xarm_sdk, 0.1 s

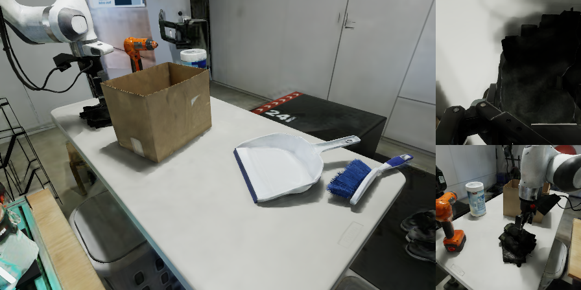R 410 352 88, -1 -1 -100, 16 99 -2, 86. Camera 144 -595 438, 56 63 -54, 73 -68 -3
arm.set_servo_cartesian([410.4, 351.7, 88.4, -179.1, -0.7, 170.7])
arm.set_gripper_position(823)

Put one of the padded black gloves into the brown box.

arm.set_servo_cartesian([408.0, 352.2, 44.9, -179.9, 0.0, 169.6])
arm.set_gripper_position(824)
